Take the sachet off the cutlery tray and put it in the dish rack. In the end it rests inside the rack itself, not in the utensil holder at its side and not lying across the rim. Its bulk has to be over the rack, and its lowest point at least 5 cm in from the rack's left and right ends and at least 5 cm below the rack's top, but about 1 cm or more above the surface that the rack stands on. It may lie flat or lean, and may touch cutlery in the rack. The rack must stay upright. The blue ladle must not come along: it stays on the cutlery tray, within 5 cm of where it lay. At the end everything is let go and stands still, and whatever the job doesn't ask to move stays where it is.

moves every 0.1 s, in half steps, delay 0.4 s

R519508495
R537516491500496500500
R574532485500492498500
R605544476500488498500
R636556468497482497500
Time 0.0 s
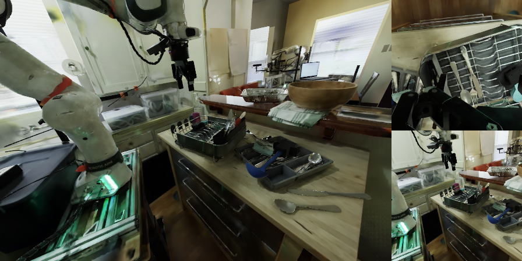C526 R489521392503600505446497584084e375442346

R658562463495478497500
R669568461493474496500
R676568461493472496500
R678570463493470496500
R679568467495470495500
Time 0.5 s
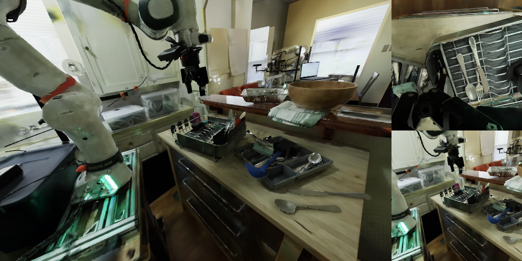C526 R501528389505600508442497581084e385440349

R678568471497470497500
R679568473497470497500
R677578473499472496500
R673588474499474496500
R657608478499478496500
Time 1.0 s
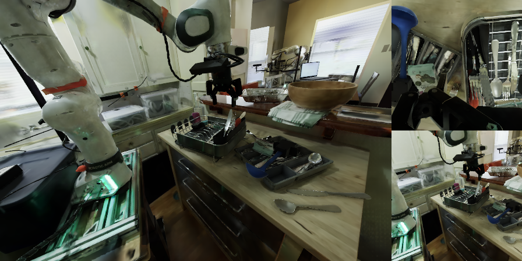C526 R530541381508600505429502570084e412439358

R642624483499482496500
R613630492500488498500
R593628501501492498500
R567610507
R551592509
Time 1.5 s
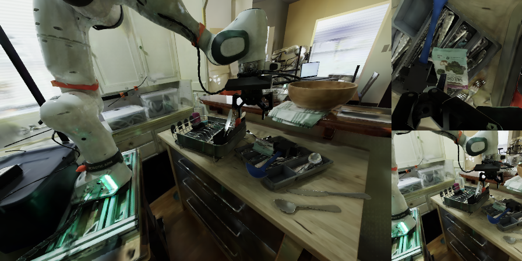C526 R556557376509599505419505559084e438448367

R539566507
R530546507
R524522507
R520506506
R517498504
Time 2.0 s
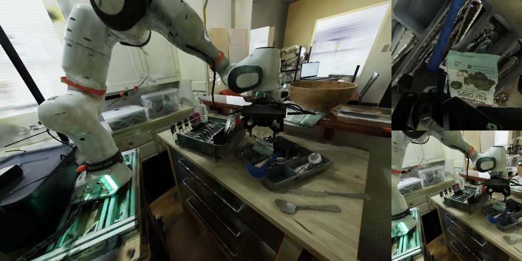C526 R568580375509600504417505555084e455461371

R515496505
R513498501
R508502500
R502504501
hold
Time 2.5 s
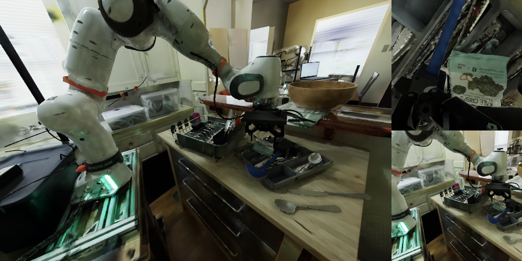C526 R570584376510599504417506555084e458465371

hold
hold
hold
hold
R500504498
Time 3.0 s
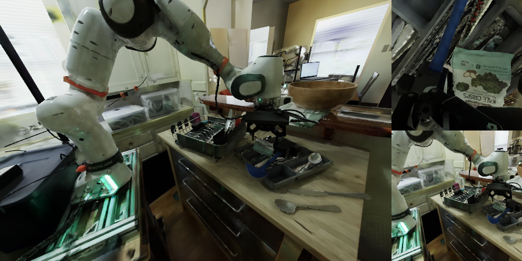C526 R571584376510599506417505555084e459465371

R498510499
R498514499
R497518497498502500500
R496520499
R496520499
R498520500
R498520500
R498518500
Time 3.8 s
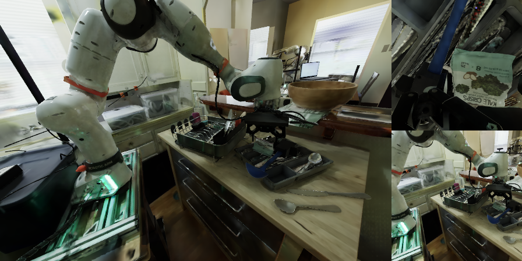C526 R571586376510599506417505555084e459466371

R500518502
R500518502
R500518502
R502518501
R504520501
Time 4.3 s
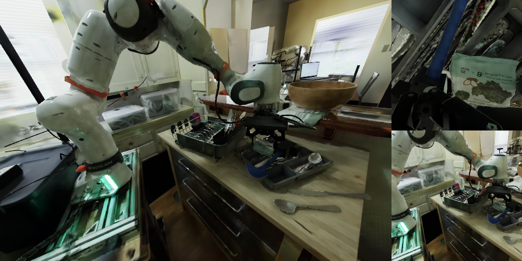C526 R571589376510599505417506555084e460468371

R504518501
R504520501
R504520501
R504518501
R504518499
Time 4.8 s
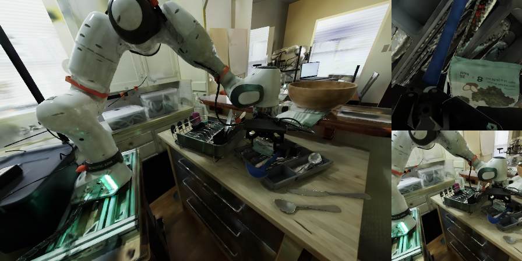C526 R571593376510599505417506555084e461469372

R504518501
R504518501
R504518501
R504520501
R504518501
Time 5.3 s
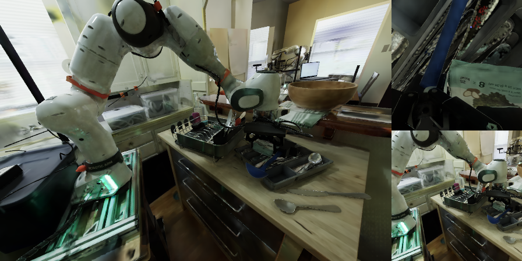C526 R571596376510599505417506555084e463471372

R504512501
R504508499
R504504499
hold
hold
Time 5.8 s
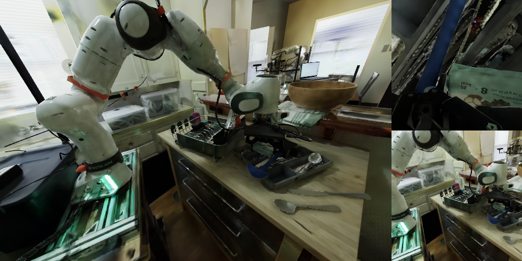C526 R572599376510599505417506556084e464473372

hold
hold
R500500500500500500460
R500500500500500500460
R498500500500500500460
R496502501500500502460
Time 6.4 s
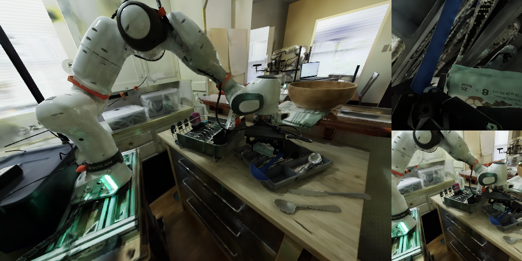C526 R572600376510599505417506556084e465473372

R498502500500500502460
R498500500500500502460
R498500500
hold
hold
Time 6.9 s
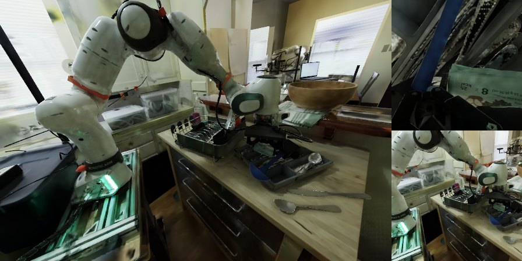C526 R572600376510599505417506556080e465473372

hold
R496488499
R496474499
R493452497
R491430496
R488404494
R486384491
R485372489
R483368488
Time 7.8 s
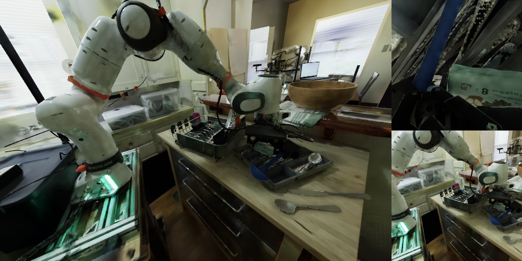C526 R573598377509599506417505555080e464473372

R481386488494500499490
R481406488492502500490
R481440488492502500490
R483468488492504502490
R483486488492504502490
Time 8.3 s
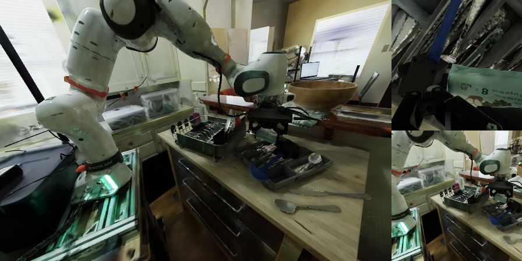C526 R573580377510599509417504555080e459465370

R484492485490504502490
R485492487492504502490
R487492487492504500490
R488492491494504499490
R488492494
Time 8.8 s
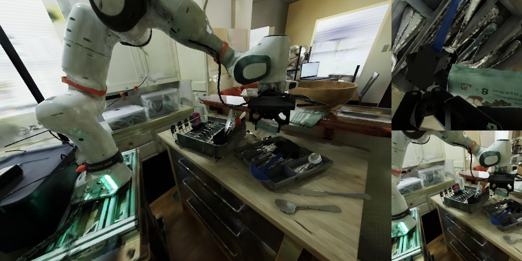C526 R573571377510599509416503554080e455461369

R489492496
R493494497
hold
hold
R504502501
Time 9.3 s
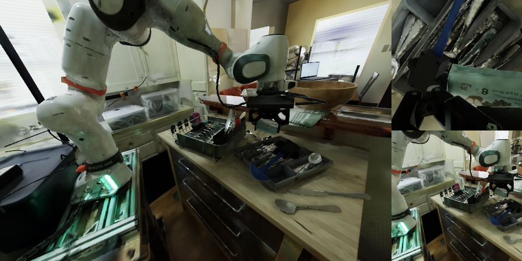C526 R572570376509599506417505556080e454461370

R506504501
R506504501
R504502501
R504502501
R504502501
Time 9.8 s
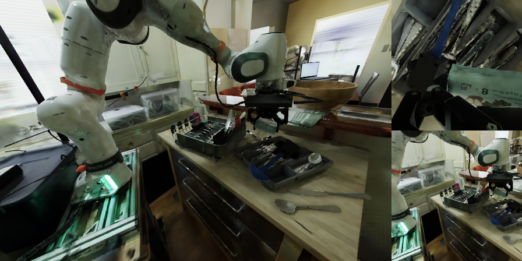C526 R570569376510599505417505556080e453460369

R502502501
R502502501
R502502501
R502502501
R502502501
R502502501
R502502501
R502480501
R504456501
R500410502
R495368503
R464338512499502504490
R439322520497504507490
R396350540497506507490
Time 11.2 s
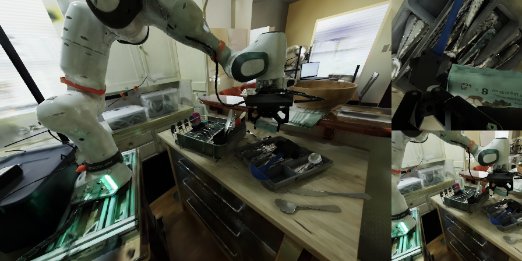C526 R572568376511599505417506556080e452459369

R363380554497508507490
R331430566496508509490
R309468571496510509490
R299490571498510509490
R297498570497510507490
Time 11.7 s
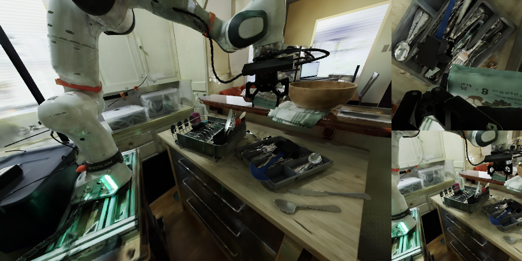C526 R567541381511599504417507556080e442451368

R302514567499508504490
R309530563499508502490
R335572551498508500490
R359608539498508500490
R402638519
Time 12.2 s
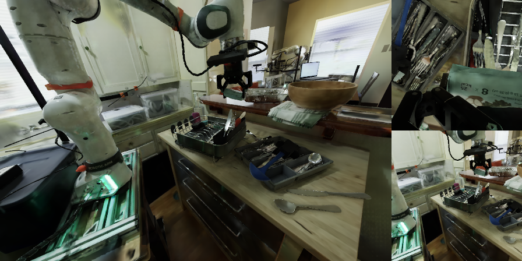C526 R537535396506600501420504559080e421441365

R435654505
R466650494
R486646491
R497632495
R501620496
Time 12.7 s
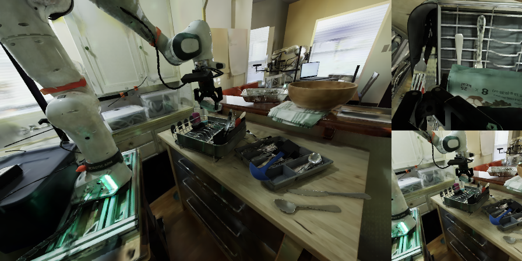C526 R512552407505600500421504561080e409438362

R503604497
R503592497
R504574499
R502562500
R502546500
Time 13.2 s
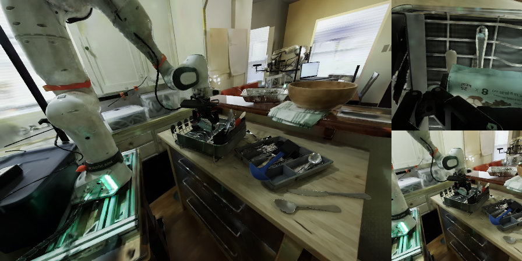C526 R508577406505600500421504561079e419441368

R502534500
R502518501
R502508501
hold
hold
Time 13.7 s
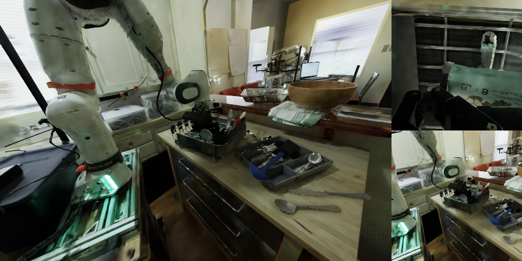C526 R509591406505600499421505561079e428445373

hold
R502498501502504501514
R502498501502502501505
R502500500502500501505
R500500500
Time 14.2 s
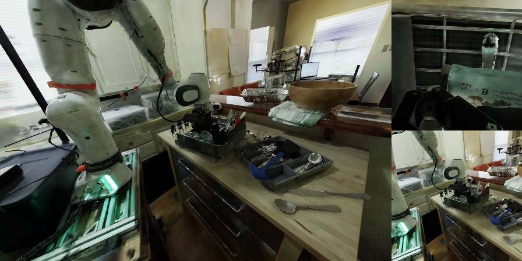C526 R509592406505600499421505561079e430445374

hold
hold
hold
hold
hold
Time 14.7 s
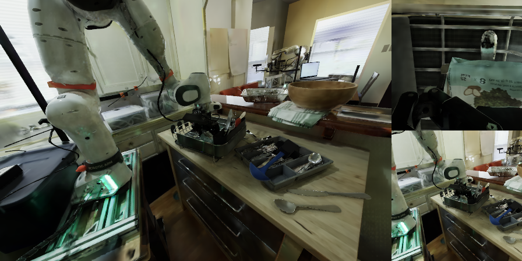C526 R509592406505600500423504563084e430445374

hold
hold
R500488498
R500476498
R500456498
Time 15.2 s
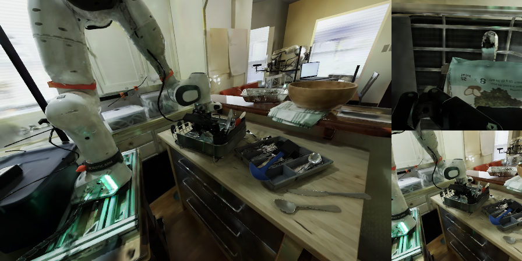C526 R509592406505600501422504562084e430445373

R498436499
R495414497
R494400493
R492384492
R491376490
R491370488
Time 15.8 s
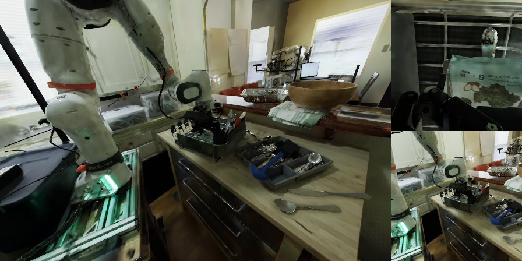C526 R510589407504600501422503562084e428444372

R491368486
R492384483
R492404483495500497500
R494440481493500497500
R495468481493500497500
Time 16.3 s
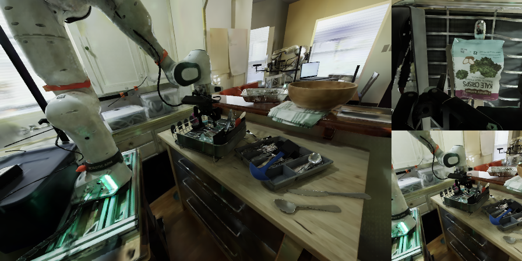C526 R510569408503600502422501563084e417440366

R496488482493500497500
R498496482493500497500
R498496484493500497500
R498496484493500497500
R497496486495502497500
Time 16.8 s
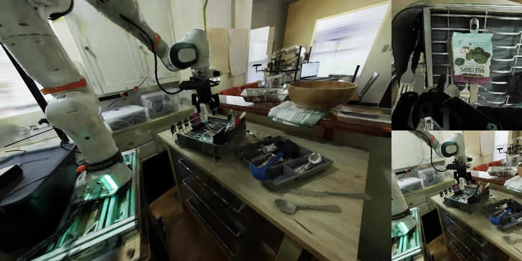C526 R509555408504600503422501562084e408438361

R498496490
R497496495
R495498495
R495500497
R496500499
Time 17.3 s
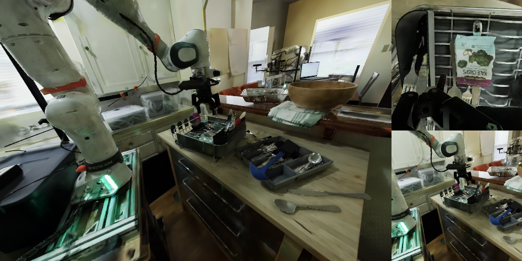C526 R510555406504600501421503562084e408438361

hold
hold
hold
hold
hold
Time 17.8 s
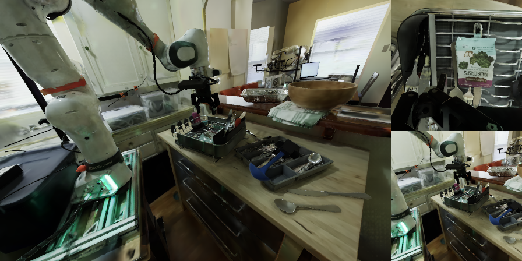C526 R509555405505600500422504563084e407438361

hold
hold
hold
hold
hold
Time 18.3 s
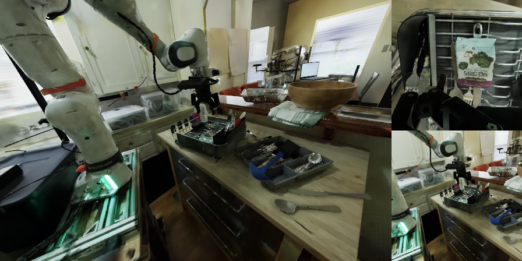C526 R509555405505600500422504563084e407438361

hold
hold
hold
hold
hold
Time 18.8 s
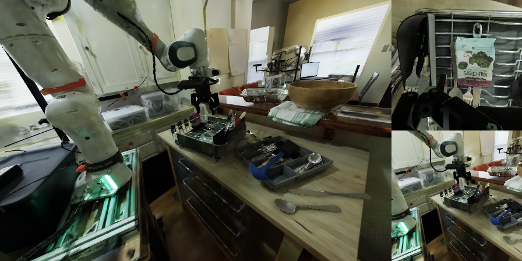C526 R509555406505600500422504563084e407438361

done
